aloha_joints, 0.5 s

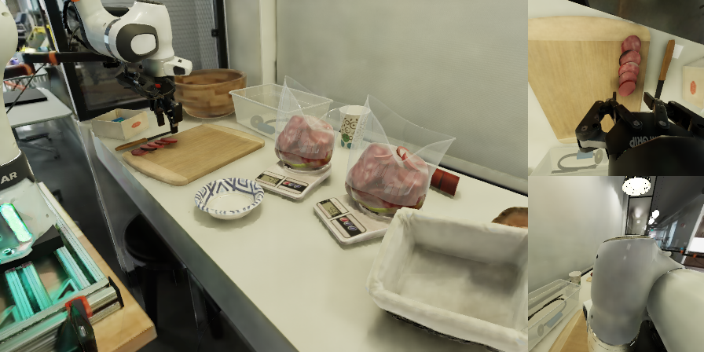R joints 33 21 -2 -137 20 163 7, 449 263 71, 3 14 -99, -9 99 13, 66. Camera 1 -667 416, 59 66 -47, 73 -68 -3
[0.572, 0.363, -0.042, -2.393, 0.347, 2.852, 0.114, 0.74]

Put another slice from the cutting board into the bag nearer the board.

[0.559, 0.342, -0.038, -2.420, 0.365, 2.861, 0.096, 0.74]
